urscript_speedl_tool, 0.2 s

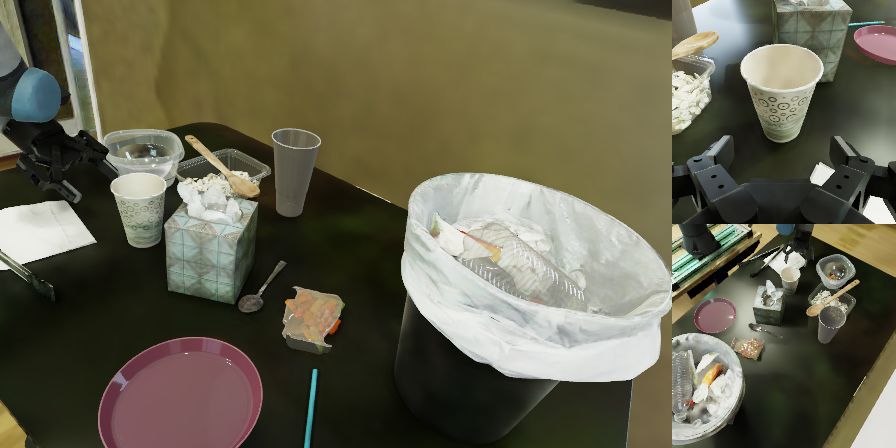R -365 420 667, 79 57 -22, -26 -1 -97, 85. Camera 507, 8 54 83, 99 -15 0

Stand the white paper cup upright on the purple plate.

speedl(in_tool([0.006, -0.001, 0.149, 0.00, 0.00, 0.00]), a=5)
rq_move(1)
